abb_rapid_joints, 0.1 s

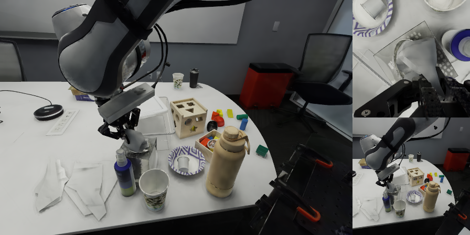R joints 33 47 -8 -88 -2 126 25, 601 276 183, -9 -18 -98, -6 98 -18, 15. Camera 231 451 530, 57 -60 -56, -70 -71 4
MoveAbsJ [33.1,47.0,-7.7,-88.2,-2.2,126.1,24.9], vmax, fine, tool0;
g_MoveTo 15.2;

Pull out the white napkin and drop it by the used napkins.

MoveAbsJ [33.4,44.6,-8.1,-88.1,-2.5,123.3,24.6], vmax, fine, tool0;
g_MoveTo 0.3;
